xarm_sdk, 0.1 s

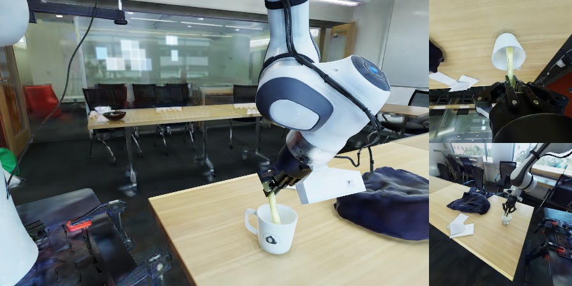R 529 -62 140, 17 56 -81, -96 29 1, 16. Camera 85 -397 416, 60 75 -28, 78 -62 0
arm.set_servo_cartesian([528.9, -62.4, 139.8, 179.5, 36.1, -107.3])
arm.set_gripper_position(154)

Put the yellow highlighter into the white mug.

arm.set_servo_cartesian([530.9, -67.2, 113.9, 179.3, 41.2, -107.3])
arm.set_gripper_position(1)
